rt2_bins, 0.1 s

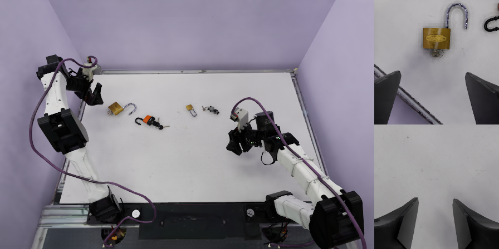R 245 -160 134, 42 62 -66, 73 -67 -17, 49. L 477 423 158, 44 -46 -77, -70 -71 3, 88. Camera -156 7 953, 51 1 -86, 0 -100 -2

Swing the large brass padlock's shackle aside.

1 128 128 128 128 128 128 110 128 128 128 128 128 128 0
